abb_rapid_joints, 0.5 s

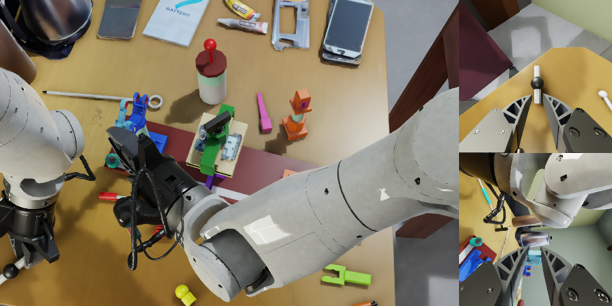R joints -3 -95 -48 -98 44 30 -60, 388 238 187, 63 77 -11, 19 -1 98, 19. L joints -20 -71 95 -96 73 -37 20, 225 398 21, -45 28 -85, 66 74 -11, 29. Camera 92 42 834, 40 4 -91, 11 -99 0
T_ROB_R: MoveAbsJ [-2.9,-95.4,-47.8,-97.5,43.9,29.7,-59.9], vmax, fine, tool0;
T_ROB_R: g_MoveTo 19.5;
T_ROB_L: MoveAbsJ [-19.6,-70.7,94.5,-95.8,73.2,-37.2,20.1], vmax, fine, tool0;
T_ROB_L: g_MoveTo 29.3;

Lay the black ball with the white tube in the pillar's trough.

T_ROB_R: g_MoveTo 0.0;
T_ROB_L: MoveAbsJ [-18.4,-70.5,94.5,-95.4,72.8,-37.0,19.2], vmax, fine, tool0;
T_ROB_L: g_MoveTo 0.0;
